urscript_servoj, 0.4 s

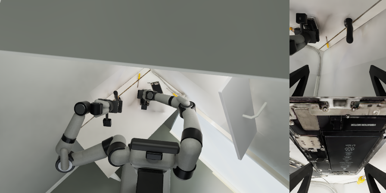R joints -63 1 -91 -62 -57 -7 -47, 518 72 27, 48 2 -88, 0 100 2, 75. L joints 48 78 110 -140 23 -67 -91, 274 247 319, 54 -4 -84, 1 100 -4, 89. Camera -149 34 1245, 47 3 -88, 10 -99 2
servoj([-1.0993, 0.0190, -1.5815, -1.0805, -0.9872, -0.1190, -0.8142]) # right
rq_move(42) # right
servoj([0.8439, 1.3667, 1.9137, -2.4395, 0.4083, -1.1771, -1.5853]) # left
rq_move(3) # left

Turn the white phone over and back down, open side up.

servoj([-1.0767, 0.0030, -1.5983, -1.0631, -1.0178, -0.0948, -0.8207]) # right
rq_move(13) # right
